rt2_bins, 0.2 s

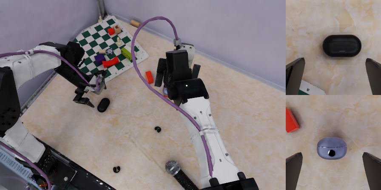R 490 48 133, 65 20 -73, 30 -95 0, 87. L 313 293 65, 5 -70 -71, -100 -6 -2, 86. Camera 142 -5 753, 35 19 -92, 49 -87 1

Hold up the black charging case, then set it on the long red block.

0 128 129 128 128 128 128 1 128 128 127 128 128 128 1
